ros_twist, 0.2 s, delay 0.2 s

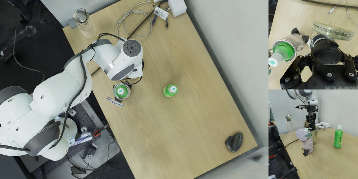R 511 53 199, -2 -1 -100, 94 33 -2, 65. Camera 399 -127 1361, 4 6 -100, 81 -58 0

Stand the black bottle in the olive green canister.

twist: {linear: {x: 0.000, y: 0.000, z: 0.002}, angular: {x: 0.00, y: 0.00, z: 0.00}}
gripper: {position: 0.025}
